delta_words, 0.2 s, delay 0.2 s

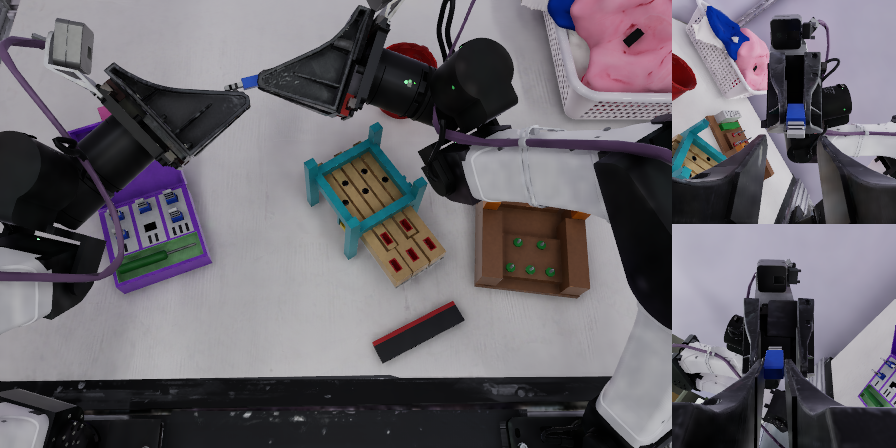R -58 418 340, -94 -30 18, -17 85 50, 14. L -98 427 316, 73 -21 65, 18 -86 -48, 38. Camera 699, 1 92 40, 100 -1 0

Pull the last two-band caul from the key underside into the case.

R right 0 close 14 L up 11 away 10 tipaway 1 ccw 1 tipright 1 close 1
